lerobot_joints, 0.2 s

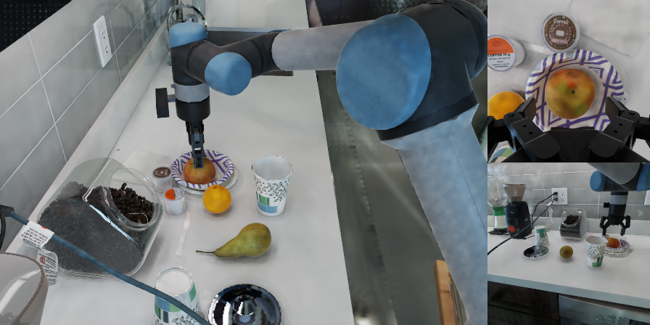R joints -215 -51 70 -109 -90 -60, 680 -314 80, -1 0 -100, 42 -91 -1, 85. Camera 357 480 666, 21 -79 -58, -97 -26 0
{"j1.pos": -215.1, "j2.pos": -50.9, "j3.pos": 70.3, "j4.pos": -109.2, "j5.pos": -90.0, "j6.pos": -60.0, "grip.pos": 100}

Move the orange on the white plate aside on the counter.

{"j1.pos": -215.2, "j2.pos": -50.2, "j3.pos": 71.6, "j4.pos": -111.1, "j5.pos": -90.0, "j6.pos": -60.1, "grip.pos": 100}
